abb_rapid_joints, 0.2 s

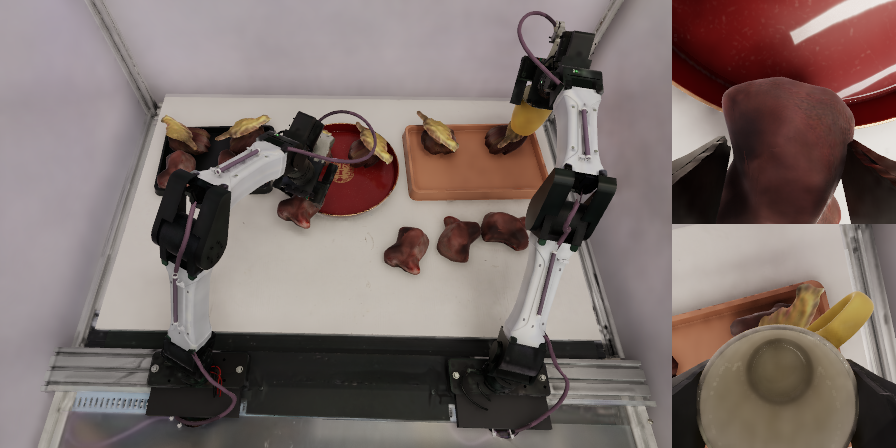R joints -12 135 138 -45 1 0, 594 -430 192, 73 -16 -67, -21 -98 0, 80. L joints -27 117 89 -38 -1 -4, 398 106 62, 34 -16 -93, -39 -92 2, 73. Camera -179 12 939, 50 2 -87, 3 -100 -1
T_ROB_R: MoveAbsJ [-11.7,135.3,138.3,-45.1,0.8,0.0], vmax, fine, tool0;
T_ROB_R: g_MoveTo 79.9;
T_ROB_L: MoveAbsJ [-27.2,116.5,88.8,-37.5,-1.0,-3.6], vmax, fine, tool0;
T_ROB_L: g_MoveTo 72.9;

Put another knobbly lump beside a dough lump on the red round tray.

T_ROB_R: MoveAbsJ [-11.8,134.1,136.8,-40.8,0.5,-0.3], vmax, fine, tool0;
T_ROB_R: g_MoveTo 38.4;
T_ROB_L: MoveAbsJ [-27.4,122.6,103.4,-45.0,-6.8,-14.0], vmax, fine, tool0;
T_ROB_L: g_MoveTo 32.7;
